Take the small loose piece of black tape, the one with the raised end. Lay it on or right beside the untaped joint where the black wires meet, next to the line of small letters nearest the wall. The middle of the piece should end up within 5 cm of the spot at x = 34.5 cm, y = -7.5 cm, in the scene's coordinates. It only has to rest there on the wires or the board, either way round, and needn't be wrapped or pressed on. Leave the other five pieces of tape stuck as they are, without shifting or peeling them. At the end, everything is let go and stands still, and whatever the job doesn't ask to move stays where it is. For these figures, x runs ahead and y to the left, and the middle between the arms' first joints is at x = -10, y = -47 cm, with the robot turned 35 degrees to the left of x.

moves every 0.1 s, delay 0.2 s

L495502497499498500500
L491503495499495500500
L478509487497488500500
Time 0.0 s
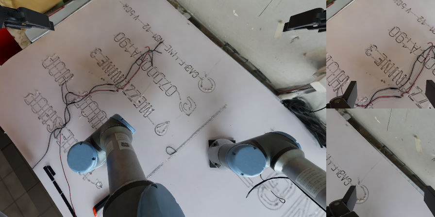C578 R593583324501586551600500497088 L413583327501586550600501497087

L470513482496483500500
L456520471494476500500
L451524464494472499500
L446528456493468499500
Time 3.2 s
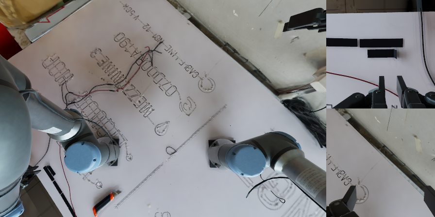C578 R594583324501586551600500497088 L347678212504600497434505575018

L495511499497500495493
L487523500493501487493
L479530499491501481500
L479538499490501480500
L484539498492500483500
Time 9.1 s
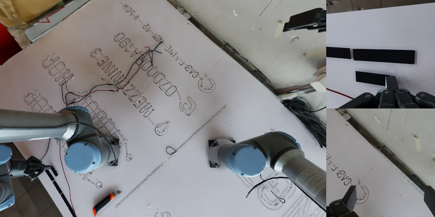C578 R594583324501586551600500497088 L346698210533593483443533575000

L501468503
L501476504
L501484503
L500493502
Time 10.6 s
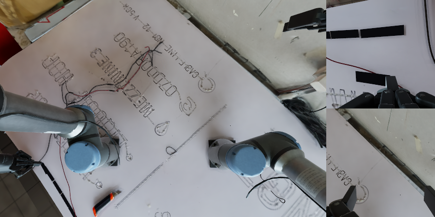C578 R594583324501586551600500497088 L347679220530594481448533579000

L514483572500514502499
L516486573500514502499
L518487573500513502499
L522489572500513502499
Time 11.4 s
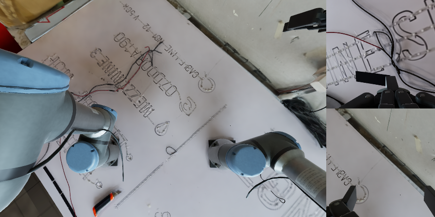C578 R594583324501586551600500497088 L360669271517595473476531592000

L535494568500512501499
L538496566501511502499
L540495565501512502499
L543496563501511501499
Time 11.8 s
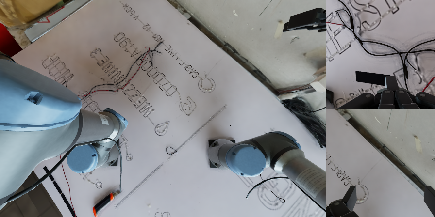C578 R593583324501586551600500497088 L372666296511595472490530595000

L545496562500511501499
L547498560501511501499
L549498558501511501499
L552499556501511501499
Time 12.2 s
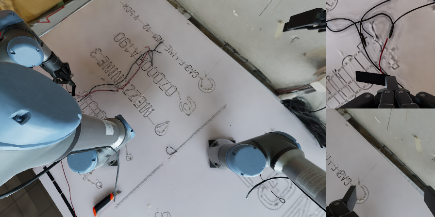C578 R593583324501586551600500497088 L387665319506596471503529596000

L553499555501511501499
L556500552501511501499
L557499550501511501499
L560500547501511501499
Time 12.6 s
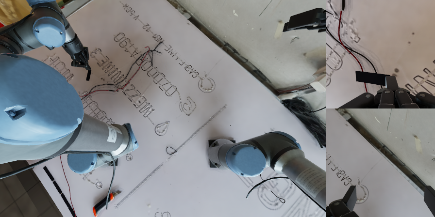C578 R593583324501586551600500497088 L406664339500596472516527595000

L561500546501511501499
L563501543501511501499
L565501541501510501499
L567502538501510501499
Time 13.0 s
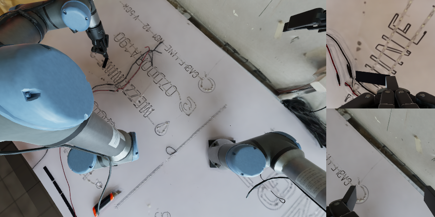C578 R593583324501586551600500497088 L428664356495596474529526592000

L568503536501510501499
L569504532501511501499
L569504530501511501499
L569504526501511501499
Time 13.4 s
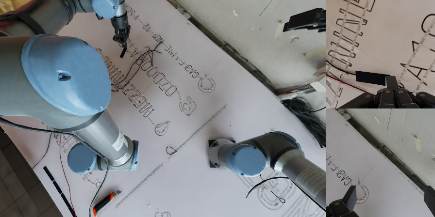C578 R593583324501586551600500497088 L452665370491597476540525588000

L569505524501510501499
L560506517501509500499
L550507514501507500499
L532505508500505500499
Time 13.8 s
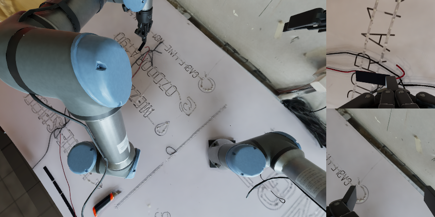C578 R593583324501586551600500497088 L477666379487597479551525582000

L523504505500503500499
L509502502
L505502500
hold
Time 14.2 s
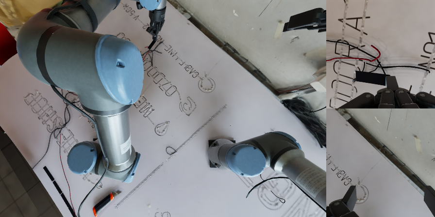C578 R593583324501586551600500497088 L488668382486597480556524579000

hold
L500505499
L500509498
L500519494
L501526492499501500499
L501527493
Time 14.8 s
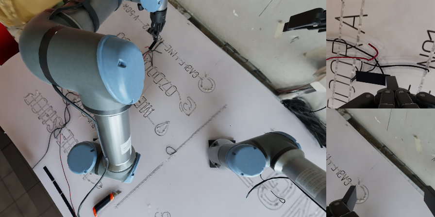C578 R593583324501586551600500497088 L489670382486597481556524579000

L501521496
L500515498
L500512499
L500507499
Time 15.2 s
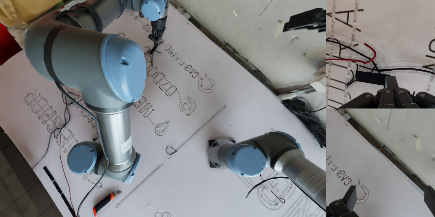C578 R593583324501586551600500497088 L489678380486597480557524579000

L500503499
hold
hold
hold
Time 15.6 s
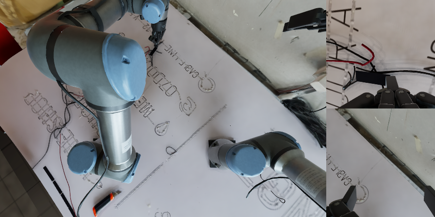C578 R593583324501586551600500497088 L489680380486597480557524579000

L500501499500500500526
L500501500500500500526
L500500500500500500525
L500499500500500500511
L501494501500500500504
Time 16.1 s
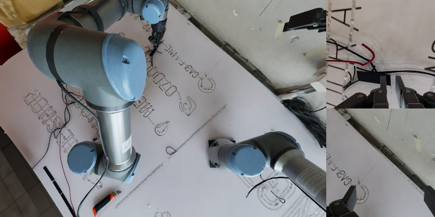C578 R593583324501586551600500497088 L489680380486597480557525579021

L502489503
L504473507501500500517
L505461509501500500513
L507452510501500500526
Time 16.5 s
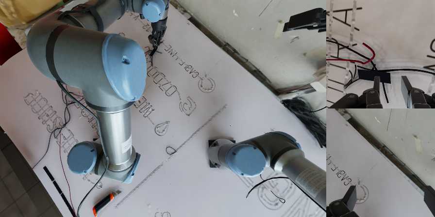C578 R593583324501586551600500497088 L490678380486597480557525578030

L506453510500500500514
L505464508500500500517
L503475506500500500505
L502489502
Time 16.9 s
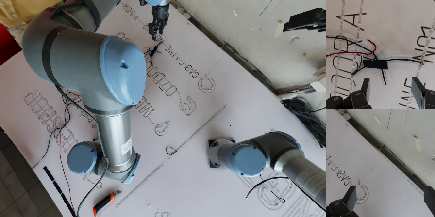C578 R593583324501586551600500497088 L492664383486597480557524578056

L501495501
hold
hold
hold
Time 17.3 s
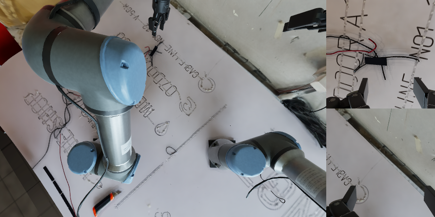C578 R594583324501586551600500497088 L493658385486597480557525578061

hold
hold
hold
hold
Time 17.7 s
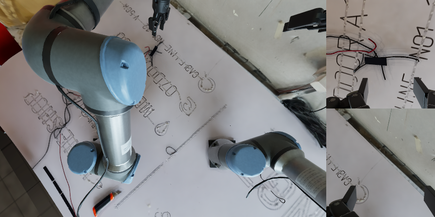C578 R594583324501586551600500497088 L493658385486597480557525578061

hold
hold
hold
hold
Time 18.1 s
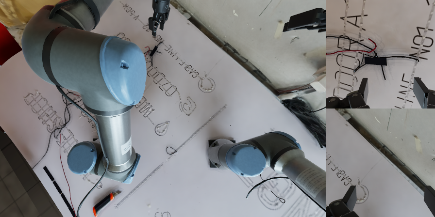C578 R594583324501586551600500497088 L493658385486597480557524578061

hold
hold
hold
hold
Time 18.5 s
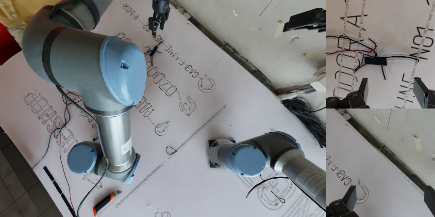C578 R594583324501586551600500497088 L493658385486597480557524578061

done
